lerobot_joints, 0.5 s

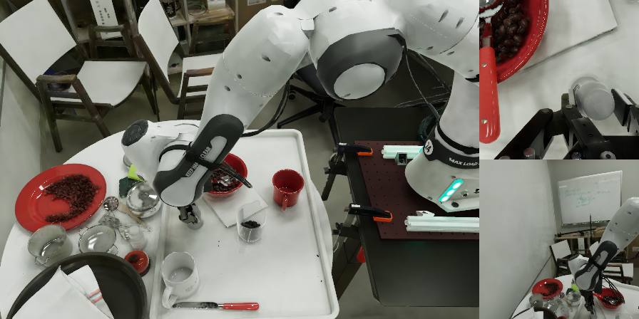R joints 12 64 -11 -86 11 133 -16, 601 10 54, -26 -5 -96, -22 98 1, 38. Camera 458 556 889, 2 -67 -74, -100 -3 0
{"j1.pos": 11.5, "j2.pos": 63.7, "j3.pos": -11.1, "j4.pos": -86.1, "j5.pos": 11.3, "j6.pos": 132.8, "j7.pos": -15.6, "grip.pos": 46}

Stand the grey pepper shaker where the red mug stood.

{"j1.pos": 11.3, "j2.pos": 63.9, "j3.pos": -11.0, "j4.pos": -85.6, "j5.pos": 11.3, "j6.pos": 132.8, "j7.pos": -15.6, "grip.pos": 70}
